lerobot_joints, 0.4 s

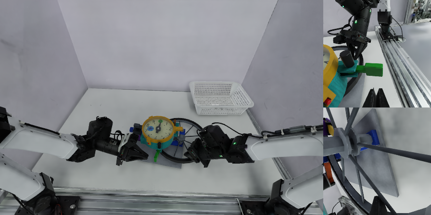R joints 55 83 33 1 -2 88, 200 -107 70, 36 57 -74, -39 -63 -67, 0. L joints -47 82 24 36 49 21, 137 68 149, -14 -96 -26, -98 17 -7, 0. Camera -174 11 666, 75 0 -66, 2 -100 2
{"right_j1.pos": 54.5, "right_j2.pos": 82.5, "right_j3.pos": 33.3, "right_j4.pos": 1.4, "right_j5.pos": -2.1, "right_j6.pos": 87.6, "right_grip.pos": 0, "left_j1.pos": -46.9, "left_j2.pos": 82.4, "left_j3.pos": 24.4, "left_j4.pos": 36.1, "left_j5.pos": 49.3, "left_j6.pos": 21.3, "left_grip.pos": 0}

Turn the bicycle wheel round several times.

{"right_j1.pos": 40.9, "right_j2.pos": 79.8, "right_j3.pos": 29.6, "right_j4.pos": 1.0, "right_j5.pos": -11.5, "right_j6.pos": 76.8, "right_grip.pos": 0, "left_j1.pos": -46.9, "left_j2.pos": 82.4, "left_j3.pos": 24.4, "left_j4.pos": 36.1, "left_j5.pos": 49.3, "left_j6.pos": 21.3, "left_grip.pos": 0}
